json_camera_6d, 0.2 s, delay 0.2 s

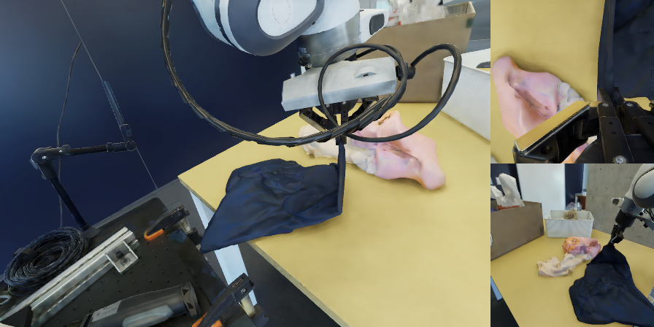R 187 -51 463, 38 67 64, -89 8 44, 8. Camera 374, -22 -84 -49
{"arm": {"position": [0.187, -0.051, 0.463], "rotation": [-0.241, 0.736, -0.632, -0.895, 0.084, 0.438], "gripper": 0.008}}

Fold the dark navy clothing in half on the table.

{"arm": {"position": [0.128, -0.083, 0.465], "rotation": [-0.126, 0.747, -0.653, -0.888, 0.208, 0.409], "gripper": 0.000}}
